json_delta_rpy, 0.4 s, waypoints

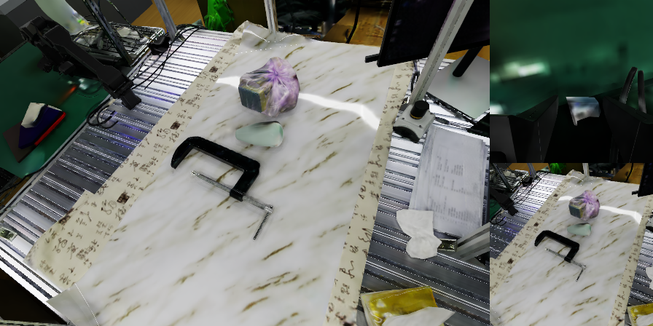R 539 75 -23, 17 1 -99, 98 7 17, 44. Camera -968 161 686, 48 -28 -83, -71 -68 -18

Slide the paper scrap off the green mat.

{"arm": {"position": {"x": 0.6, "y": -0.3, "z": -2.0}, "rotation": {"roll": 0.0, "pitch": 0.1, "yaw": 0.1}, "grip": 0.39}}
